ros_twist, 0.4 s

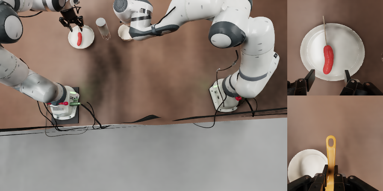R 412 42 121, 27 -14 -95, -38 -93 3, 14. L 424 426 102, -23 0 -97, 1 -100 0, 60. Camera -214 14 1116, 17 -1 -98, -5 -100 0

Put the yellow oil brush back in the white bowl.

right_twist: {linear: {x: 0.035, y: 0.046, z: -0.005}, angular: {x: -0.05, y: -0.14, z: 0.01}}
right_gripper: {position: 0.000}
left_twist: {linear: {x: 0.000, y: 0.000, z: 0.000}, angular: {x: 0.00, y: 0.00, z: 0.00}}
left_gripper: {position: 0.060}
